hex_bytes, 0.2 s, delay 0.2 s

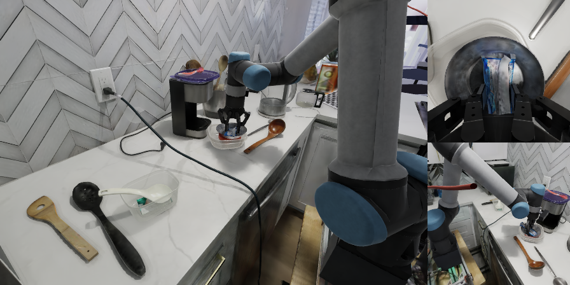R 92 403 785, 0 100 1, 97 1 -23, 33. Camera 472, 2 52 86, 100 -3 0

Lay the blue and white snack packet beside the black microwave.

7FC8027897FF7F9802FEC
